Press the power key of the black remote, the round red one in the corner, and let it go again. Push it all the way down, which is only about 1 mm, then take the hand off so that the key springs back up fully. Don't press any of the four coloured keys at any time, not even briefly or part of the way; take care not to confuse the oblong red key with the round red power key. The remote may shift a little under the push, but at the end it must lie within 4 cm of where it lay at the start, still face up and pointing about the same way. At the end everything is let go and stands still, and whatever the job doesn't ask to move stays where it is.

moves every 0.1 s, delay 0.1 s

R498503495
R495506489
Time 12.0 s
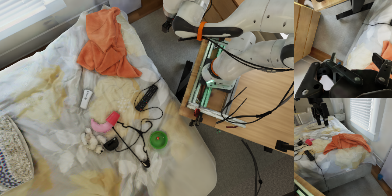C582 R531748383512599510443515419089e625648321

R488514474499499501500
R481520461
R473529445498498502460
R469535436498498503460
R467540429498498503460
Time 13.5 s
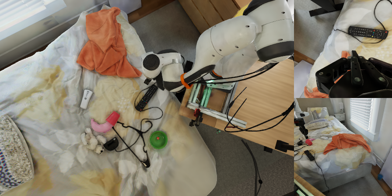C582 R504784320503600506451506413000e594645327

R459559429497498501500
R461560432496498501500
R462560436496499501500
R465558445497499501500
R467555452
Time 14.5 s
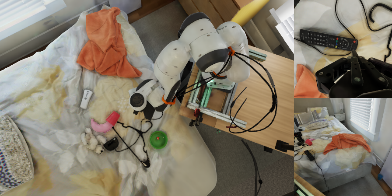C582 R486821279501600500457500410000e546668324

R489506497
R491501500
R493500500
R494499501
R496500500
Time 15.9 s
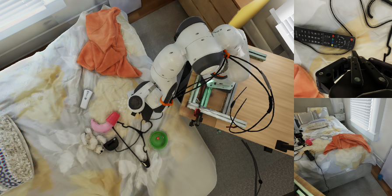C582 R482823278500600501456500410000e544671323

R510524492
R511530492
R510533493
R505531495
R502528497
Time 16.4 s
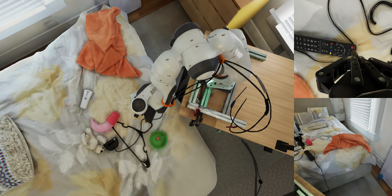C582 R486833276500600501457500410000e540676319

R499521498
R497515499
R497511499
R497508499
R498507499
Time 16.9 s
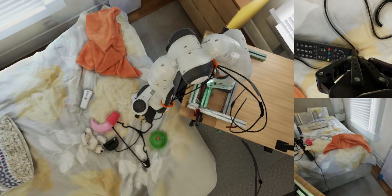C582 R487840275500600500457500410000e537681316

R499506499
R500506499
R500506499
R500506499
R500506499
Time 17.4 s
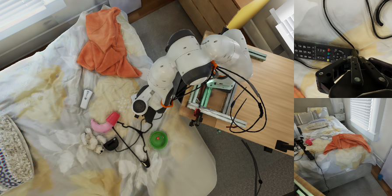C582 R486841275500600501457500410000e536682316

R500506499
R500506499
R501506499
R501505500
R501505500
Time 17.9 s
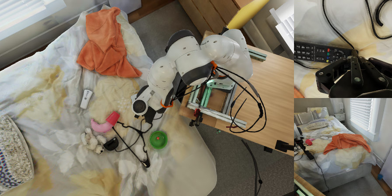C582 R486841275499600501457500410000e536682315

R501504500
R501504500
R501504500
R501504500
R501504500
R501504500
R501504500
R501504500
R501499500
R501493500
R501479501
R501465501
R501450501499500500540
R504438502500500499540
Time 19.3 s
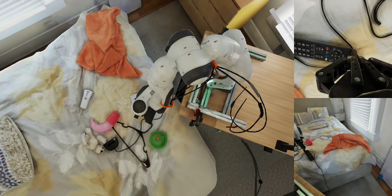C582 R485840275499600500456500410000e537682315

R509433507501500498540
R513431510502499497540
R516441511502498497540
R517451512502498497540
R518467512502498497540
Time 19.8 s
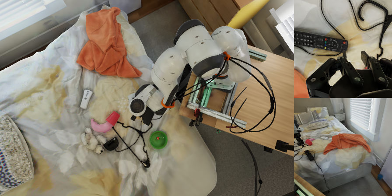C582 R482822272496600498456497410047e544671320

R517478512502499497537
R517485511502499496528
R515487509502499496518
R514487509501499496508
R513487508501499497500
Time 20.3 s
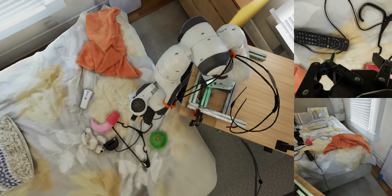C582 R483818273496600499456498410090e547668321

R511487508
R507489506
R505493503
R502497501
hold
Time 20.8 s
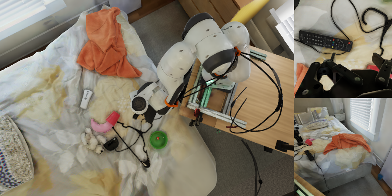C582 R487814275499600500456500410089e550664323

R499503499
R498503499
R497503498
R497503498
R497503498
R497503498
R497503498
R497503498
R497502498
R497502498
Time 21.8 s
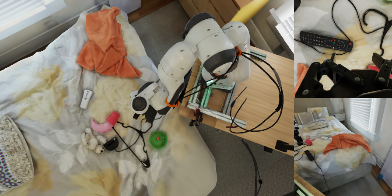C582 R487814275499600500457500410089e551664323

R497501499
R498501499
hold
hold
hold
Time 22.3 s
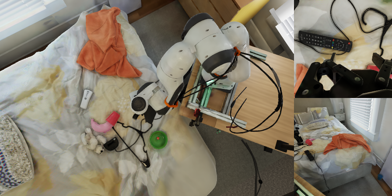C582 R486815275499600500456500410089e550665323

hold
hold
hold
hold
hold
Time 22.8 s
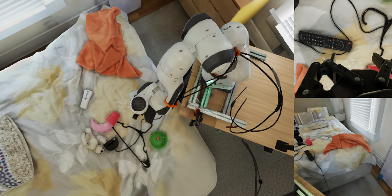C582 R486815275499600500456500410089e550665323

hold
hold
hold
hold
hold
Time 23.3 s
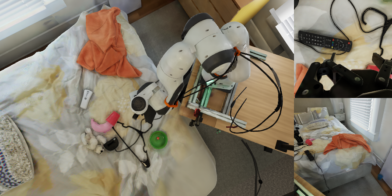C582 R486815275499600500456499410089e550665323

done
